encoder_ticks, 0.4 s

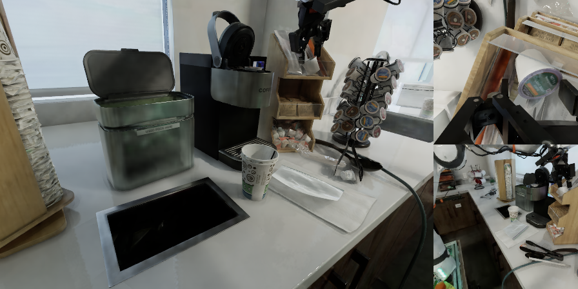R joints 4 27 -15 -67 -15 100 4, 702 -176 330, 5 -38 -92, 22 91 -36, 61. Camera 265 497 340, 74 -53 -41, -57 -82 5
2094,2356,1876,1288,1874,3184,2098,61

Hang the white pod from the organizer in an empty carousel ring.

2093,2348,1876,1276,1888,3187,2102,60
